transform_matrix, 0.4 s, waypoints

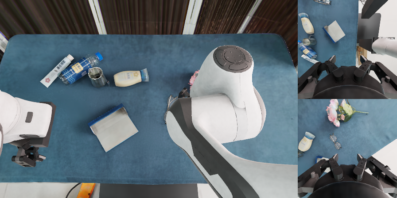R 433 -175 223, 2 1 -100, -65 -76 -2, 67. L 324 251 304, -1 -2 -100, -100 0 1, 85. Camera 205 -29 864, 40 0 -92, 1 -100 0
right matrix: 0.757 -0.653 0.022 0.433 -0.654 -0.757 0.008 -0.175 0.011 -0.021 -1.000 0.223; gripper: 0.067
left matrix: 0.005 -1.000 -0.014 0.324 -1.000 -0.005 -0.017 0.251 0.017 0.014 -1.000 0.304; gripper: 0.085

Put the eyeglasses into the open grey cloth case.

right matrix: 0.975 -0.222 0.001 0.479 -0.222 -0.975 -0.001 -0.152 0.001 0.001 -1.000 0.172; gripper: 0.064
